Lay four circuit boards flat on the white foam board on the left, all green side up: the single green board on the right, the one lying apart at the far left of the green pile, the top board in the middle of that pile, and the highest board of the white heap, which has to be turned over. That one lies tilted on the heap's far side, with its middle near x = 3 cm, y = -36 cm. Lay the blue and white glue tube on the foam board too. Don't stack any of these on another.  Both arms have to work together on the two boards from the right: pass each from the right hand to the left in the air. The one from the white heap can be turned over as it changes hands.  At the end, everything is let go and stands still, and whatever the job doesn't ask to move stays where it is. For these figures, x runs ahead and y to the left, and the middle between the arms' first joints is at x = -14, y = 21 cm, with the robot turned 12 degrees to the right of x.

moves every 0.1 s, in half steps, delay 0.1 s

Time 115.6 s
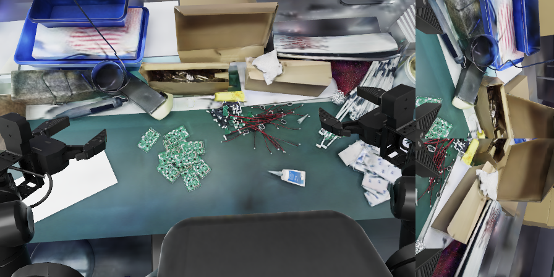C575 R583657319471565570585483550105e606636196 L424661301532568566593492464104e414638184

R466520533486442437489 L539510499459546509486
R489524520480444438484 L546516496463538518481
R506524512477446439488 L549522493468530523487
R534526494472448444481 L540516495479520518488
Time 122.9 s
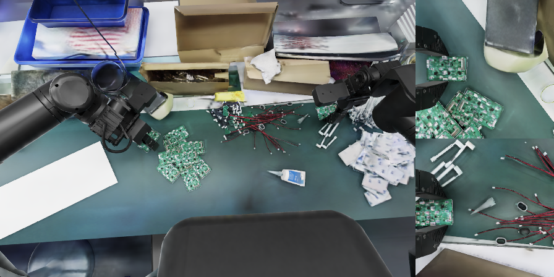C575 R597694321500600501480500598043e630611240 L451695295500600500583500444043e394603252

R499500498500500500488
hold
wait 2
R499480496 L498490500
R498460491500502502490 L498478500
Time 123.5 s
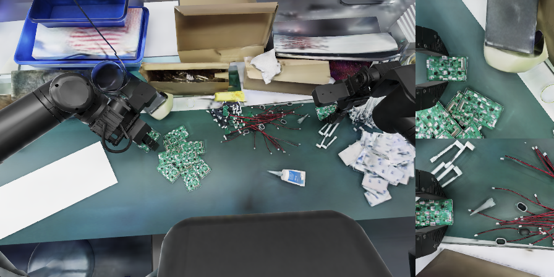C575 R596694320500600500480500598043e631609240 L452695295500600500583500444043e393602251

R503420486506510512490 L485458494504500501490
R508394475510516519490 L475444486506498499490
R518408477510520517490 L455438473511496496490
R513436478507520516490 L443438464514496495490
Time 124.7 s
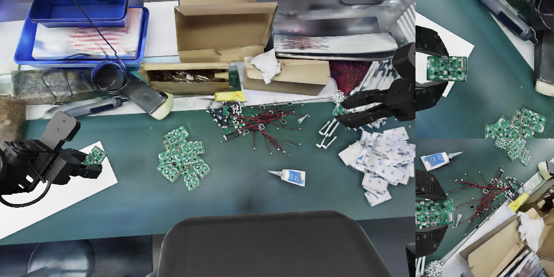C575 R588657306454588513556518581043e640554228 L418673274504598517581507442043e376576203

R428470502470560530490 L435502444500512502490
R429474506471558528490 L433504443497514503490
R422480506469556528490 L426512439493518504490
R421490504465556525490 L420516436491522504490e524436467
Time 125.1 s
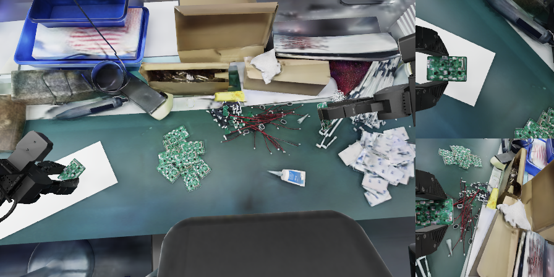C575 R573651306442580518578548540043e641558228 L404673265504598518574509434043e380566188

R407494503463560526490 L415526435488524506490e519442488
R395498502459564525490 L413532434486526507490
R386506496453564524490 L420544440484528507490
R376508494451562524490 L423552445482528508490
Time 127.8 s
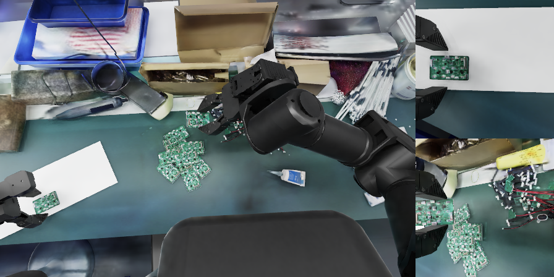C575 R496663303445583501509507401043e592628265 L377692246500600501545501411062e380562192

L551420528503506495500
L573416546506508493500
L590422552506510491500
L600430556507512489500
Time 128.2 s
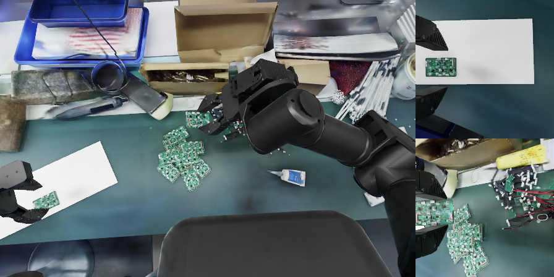C575 R496663303445583501509507401043e591628265 L388677252504600502542500409062e382556188

L602436557507512489500e497496512
L607442560507514487500e490506524
L608446558507514489500
L610450559507512489500
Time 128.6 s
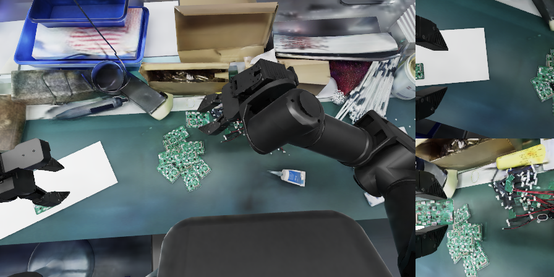C575 R496663303445583501509507401043e591628265 L409665263512599505535500406062e381557191

L611450561507514487500
L611452561507514487500
L611454561509514488500
L615454560509514488500
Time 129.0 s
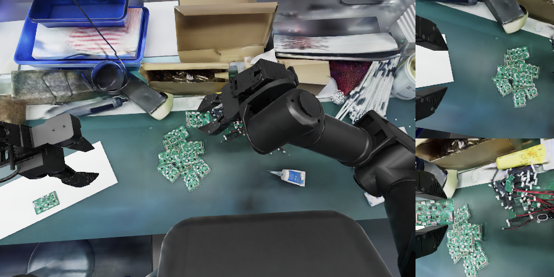C575 R496663303445583501509507401043e591628265 L431656274521598507527501404062e377569203

L615456560507512487500
L615460560507512487500
L615462560507512487500
L618466558508514485500
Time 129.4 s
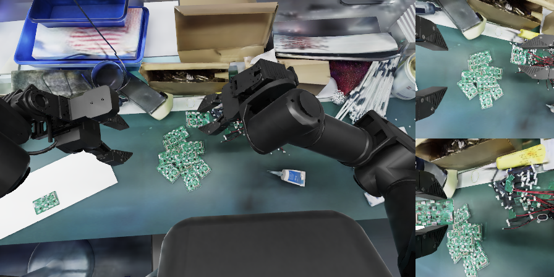C575 R496663303445583501509507401043e591628265 L454648286529595509519503402062e379588225

L618470557507512487500e561562615
L609482552505510489500e566548604
L606490546503512488500
L572504533501506494500
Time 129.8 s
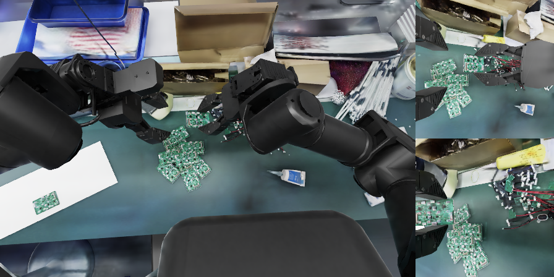C575 R496663303445583501509507401043e591628265 L477643297539592511511507401062e390601247

L546514521501504496500
L520512511
L507504504
hold
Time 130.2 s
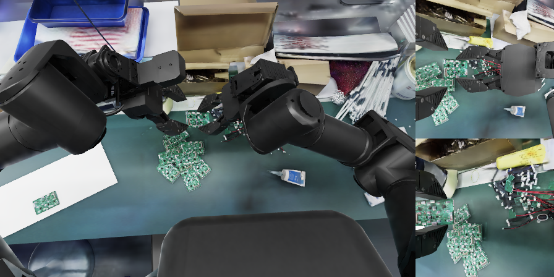C575 R496663303445583501509507401043e591628265 L485645301541591510509507401062e396604254

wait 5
L504514501
L508528502
L514548501
L518560502
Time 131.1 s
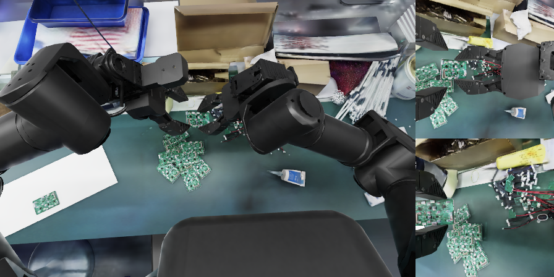C575 R496663303445583501509507401043e591628265 L487648302541590511509508401062e397606254

L516554500498500500500
L513540499
L508524500
L507516497
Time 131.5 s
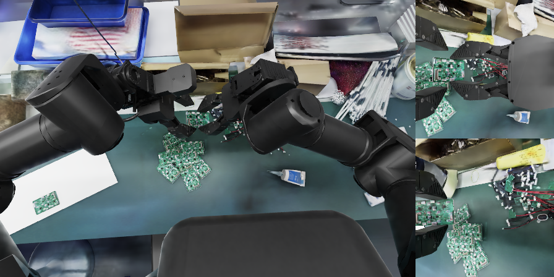C575 R496663303445583501509507401043e591628265 L490657303541590511509507401062e399610253

L504510499500500500467
L502506499500500500467
L500504500500500500475
L500502500500500500487
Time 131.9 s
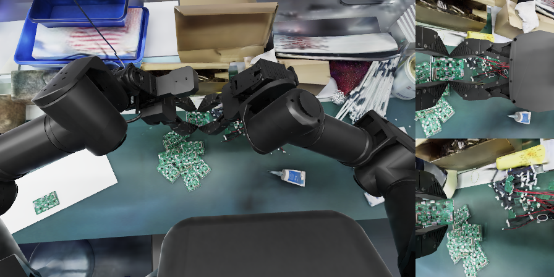C575 R496663304445583502509508401043e591628265 L490659303541590511509507401043e399611253

L500502500500500500487
L500502500500500500487
R500498498500500500521
R502498499500500500521
R502498500500500500517
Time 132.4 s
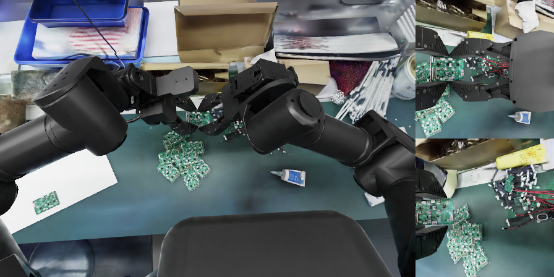C575 R496663303445583501509507401051e592628265 L490659303541590511509507401043e399611253

R502500500500500500506
R521496505505496495500 L490492498500500498490
R541494510510490492500 L480486497499500496490
R574492519528474484500 L463480502492498482490
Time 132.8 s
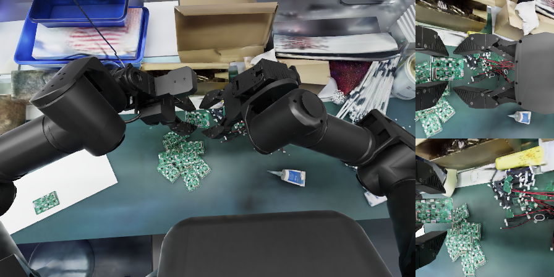C575 R499662303446584501512509401063e595626265 L489658303542590511509507401043e398611251

R599490525543460475500 L454478504486496470490
R610494530549452475506e617422476 L432492509484488463490
R608496529548448478506e619420456 L427502503481486459490
R607500527543450481507 L408520497482482465490
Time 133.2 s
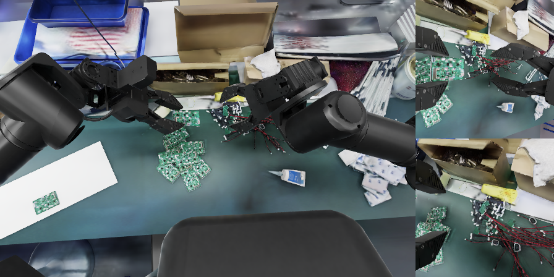C575 R517660308457589513544534417065e613614262 L480655302562578504512495401043e389610237

R601502526539452484505 L400526489485480470490
R602508520534454485506 L395532482490482479490
R604510520534456487500 L394536477493484486490
R608512519531456489506 L398534472496484493490
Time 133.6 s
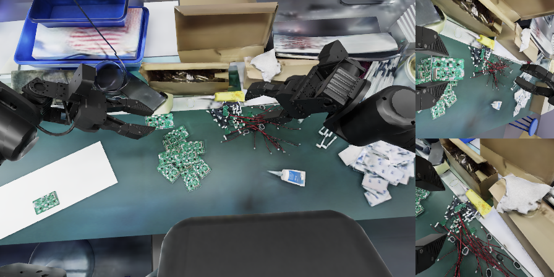C575 R535660313458588523573548452072e631599249 L461659299577564506521483404043e380601220

R615514517529454488500 L398536470499484498490
R628518514527452488507 L401536466500488500490
R635520511526450488505 L402542463500488502490
R640518506522452487508 L402544461501488504490
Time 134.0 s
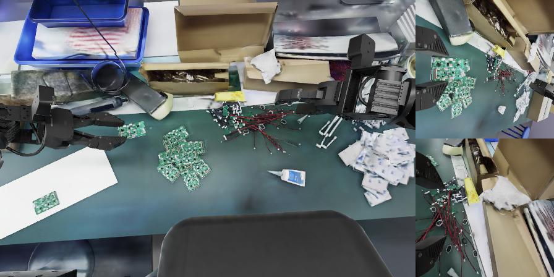C575 R557663315453585526587549495079e640585238 L441665294578561514530484406043e376586214

R642516500518454486506 L402544461503488507490
R639516496510456484508 L404546463504488507490e501472506
R632514490504460482505 L404548463504488507490e501488504
R618510487498464483505 L408554462506490510490
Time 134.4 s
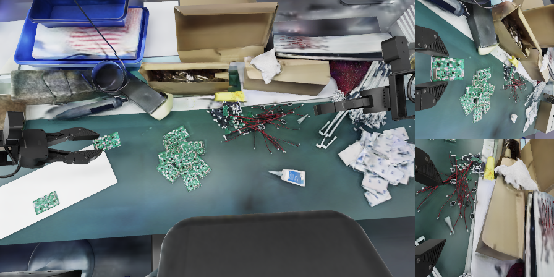C575 R585667313454587517586540532087e642578234 L422673287574563523538489408043e376579214

R613512481494468482500 L412556463508490510490
R599510482490472483500 L431554469504492507490
R589510478486472482500 L446554477503494507490
R579510479486474482500 L468540488503496505490
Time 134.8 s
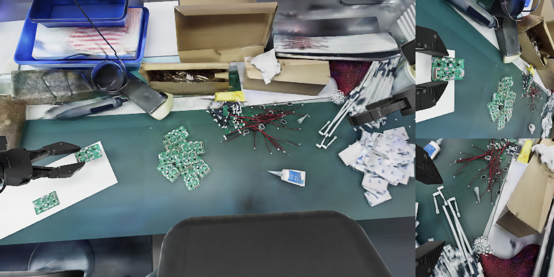C575 R608670308463593501581532550091e641579235 L406684281569566531544496410043e376583213

R573512476484478480500 L483532492
R568514473480478479500 L492520498
R564514474478478480500 L497512503
R562516473476480478500 L498502508504500501520
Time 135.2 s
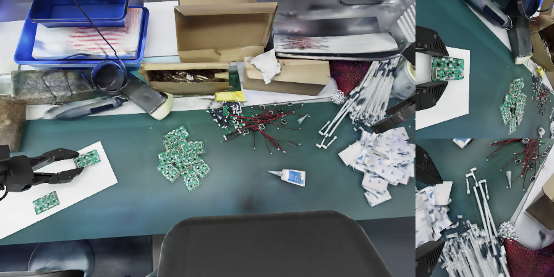C575 R624672303479596483575527560091e640583239 L403691279567567532545497411043e377590211

R560518473476482478500e487538522 L501500506502500500520
R542522479481486483500e488532518 L499498504500500500517
R528530478485492486500 L500498502500500500507
R515518489492496492500 L499496504
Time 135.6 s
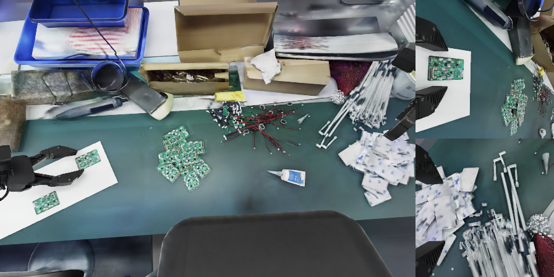C575 R635676298495594467572526565091e638588242 L403691279567567532545497411061e377591211

R502506499 L501496504
L501498504
L500498502
hold
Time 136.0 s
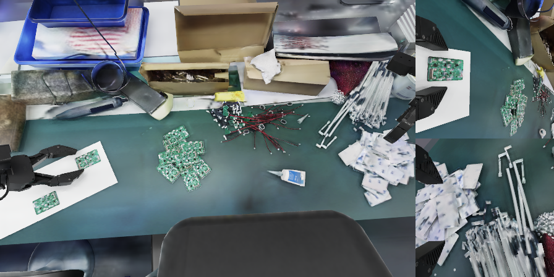C575 R636677297498594465572526565091e637590244 L403691279567567532545498411062e377590211

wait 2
L502484500
L504468501
L527446498492502506500
L549432493483502512500
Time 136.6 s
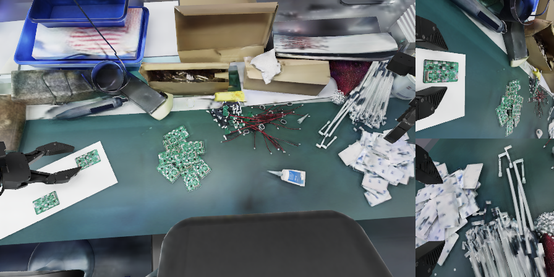C575 R636677297498594465572526565091e637590244 L403686281566568533546498411062e377583213

L586436493477508519500
L612454487472510524500
L631462494476514525500
L634472497480516526500
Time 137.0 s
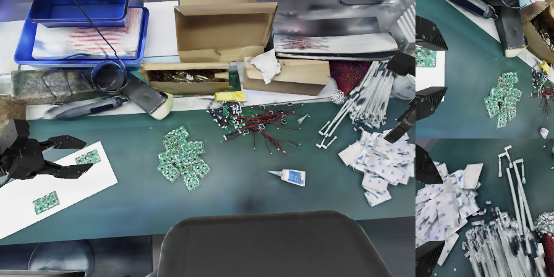C575 R636677297498594465572526565091e637590244 L419675281554582518544491411062e382555224

L636482497483518527500
L634490497485522527500
L635498495489522528500e565474599
L635502495493524531500e585482610
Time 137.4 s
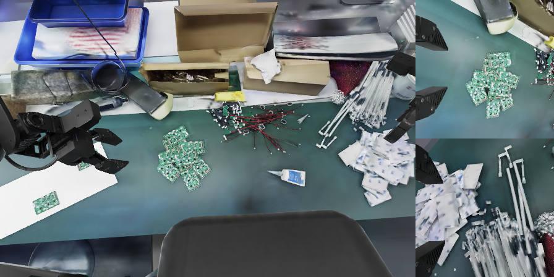C575 R636677297498594465572526565091e637590244 L444672281536593503538489408062e395542240

L635504495497526530500
L634510497499526531500
L623520494501524529500
L613524500506522528500
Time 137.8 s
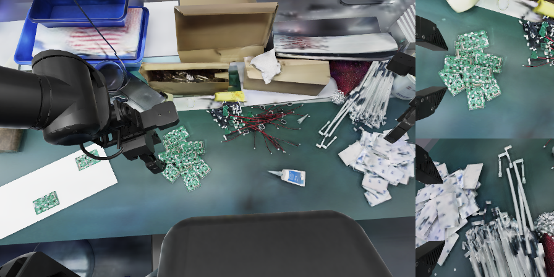C575 R636677297498594465572526565091e637590244 L470673281513599497526494404062e418538262

L576528499506514520500e588538555
L549528501504510509500e530552538
L523518497
L510506500
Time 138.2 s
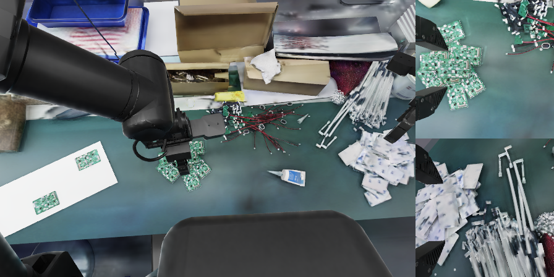C575 R636677297498594465572526565091e637590244 L483678281500600500518500402062e437543274

hold
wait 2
R501512494500496502500 L501512502497500503500
R501524488499494504500 L501524502494498509500
R502542476501490504500 L502538500487498513500e522556530
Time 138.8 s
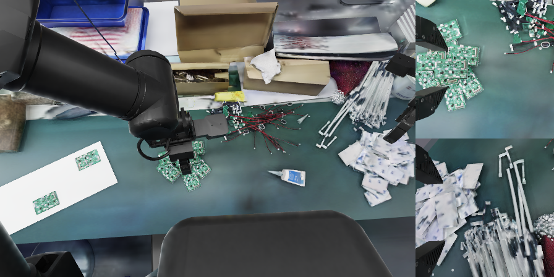C575 R636679297498594465570526566091e637590243 L484680281498600499518499402062e439546275

R503554470501486506500 L501548502484498515500e523576534
R501546469499490504500 L508542500488496507500
R501534480 L504532499495498505500
R501520488 L496520499e481542510
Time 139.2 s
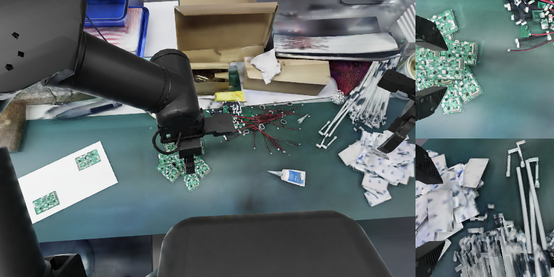C575 R636688292497594466564528572091e638590240 L484688282490599490520492402062e443556280

R500516490 L493516496e465544508
R501508494500500502494 L503508497499498498494
R499504498500500502494 L506502499499500498494
R500500500500500500469 L501500502500500500469
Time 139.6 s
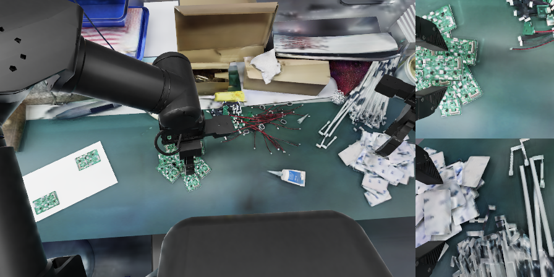C575 R636690291497594466564528572089e638590240 L483691281489599490520492402060e440563282

R498502500498500500471 L502500500500500500472e479526501
R500502500500500500479 L502500499500500500480e479526501
R498502500500500500488 L505502497499498498487
R498500500500500500488 L502500499499500498487
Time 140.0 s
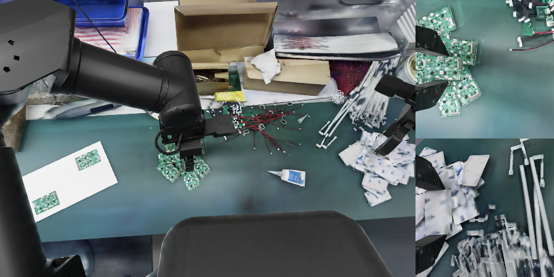C575 R636690291497594466564528572072e638590240 L483691281489599490520492402043e438565282

R498500500500500500488 L500500500500500500487
hold
hold
hold
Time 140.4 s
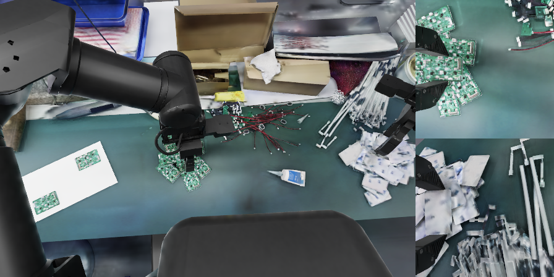C575 R636690291497594466564528572072e638590240 L484691281489599490520492402043e438565282

hold
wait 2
R496482501500500502490 L498484501
R491464504501498504490 L494468501499500498490
R462436512510492519490 L468442497496500491490e428470475
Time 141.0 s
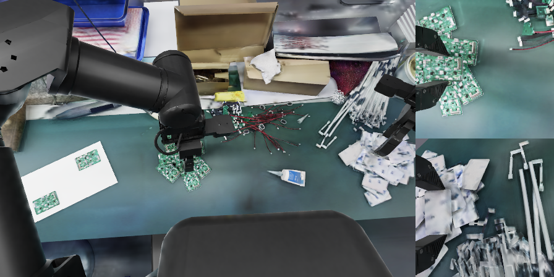C575 R635689291496594465563530572072e639589239 L483689281489599489520491402043e435564281

R429420514517486533490 L440426494494500488490e393460456
R408422515523480540490 L414428488493500486490
R389434511526476547490 L401436485492502482490
R384444506526476547490 L386448477492498484490
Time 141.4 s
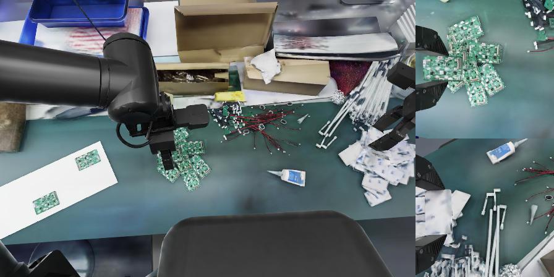C575 R617675293474593475545534582072e642578232 L469676280498599485517485403043e415558270

R382452503526478547490 L385456475491496486490
R378456502526478545490 L382466476493496486490
R378460502527478543490 L380474478493494486490
R374462501525478543490 L380482476494492488490
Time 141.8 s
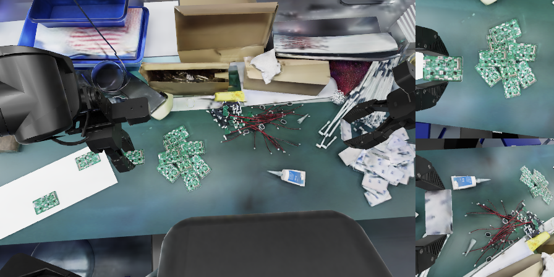C575 R590664295446583486518528594072e643571227 L444668276509597479516478404043e390558246

R374464501523478540490 L380486478496492491490
R370464504525480541490 L390494480497490493490e452576374
R423478503515488524490 L436500493501492496490e476554427
R424480499513488522490 L446502493501492496490
